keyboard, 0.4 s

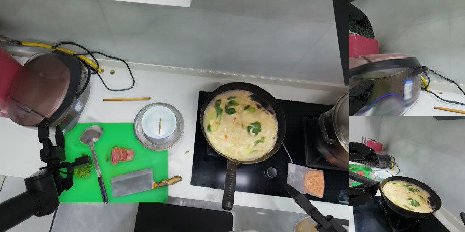R 341 727 33, -55 28 79, 43 90 -2, 35. L -477 851 289, -23 -1 97, -1 100 1, 92. Camera 1021, 0 94 34, 100 0 0

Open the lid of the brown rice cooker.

L> a1 r13 w2
